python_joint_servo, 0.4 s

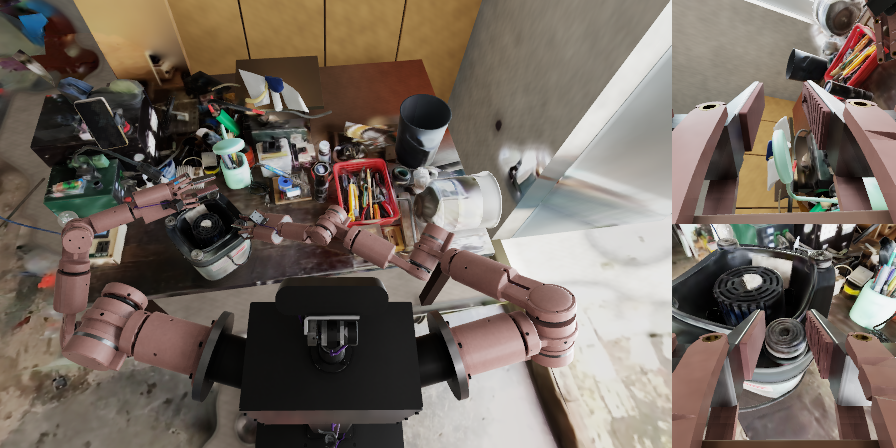R joints -31 119 54 -36 29 30 -6, 420 278 248, 41 76 -50, 88 -48 0, 32. L joints -83 -63 58 -130 -98 62 110, 439 325 423, 53 -84 -14, -29 -3 -96, 30. Camera -200 3 1294, 51 -2 -86, 0 -100 2
right.servo_j([-0.533, 2.073, 0.939, -0.623, 0.502, 0.515, -0.108])
right.gripper.move(0.032)
left.servo_j([-1.441, -1.100, 1.007, -2.277, -1.704, 1.075, 1.920])
left.gripper.move(0.030)

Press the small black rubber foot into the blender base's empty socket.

right.servo_j([-0.536, 2.071, 0.937, -0.613, 0.508, 0.506, -0.120])
right.gripper.move(0.000)
